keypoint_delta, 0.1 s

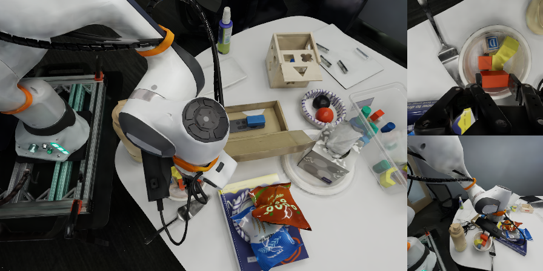R -48 659 219, -15 98 9, -20 -12 97, 42. Camera 804, 0 89 45, 100 0 0

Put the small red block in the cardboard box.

R496527499509501498506499506
